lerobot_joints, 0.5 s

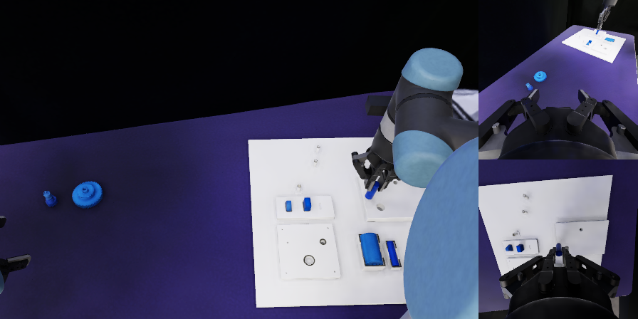R joints -205 -90 131 -131 -88 -13, 420 -290 88, 1 3 -100, -21 -98 -3, 14. L joints -157 -83 136 -151 -139 79, 397 363 138, 39 -66 -64, -86 -51 0, 85. Camera 7 61 803, 58 -11 -81, -19 -98 0
{"right_j1.pos": -205.4, "right_j2.pos": -89.6, "right_j3.pos": 130.8, "right_j4.pos": -131.0, "right_j5.pos": -88.0, "right_j6.pos": -13.0, "right_grip.pos": 17, "left_j1.pos": -156.7, "left_j2.pos": -83.3, "left_j3.pos": 135.9, "left_j4.pos": -150.7, "left_j5.pos": -139.4, "left_j6.pos": 79.4, "left_grip.pos": 100}

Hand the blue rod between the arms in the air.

{"right_j1.pos": -190.4, "right_j2.pos": -81.9, "right_j3.pos": 119.6, "right_j4.pos": -127.9, "right_j5.pos": -77.8, "right_j6.pos": 14.7, "right_grip.pos": 5, "left_j1.pos": -156.7, "left_j2.pos": -83.3, "left_j3.pos": 135.9, "left_j4.pos": -150.7, "left_j5.pos": -139.4, "left_j6.pos": 79.4, "left_grip.pos": 100}
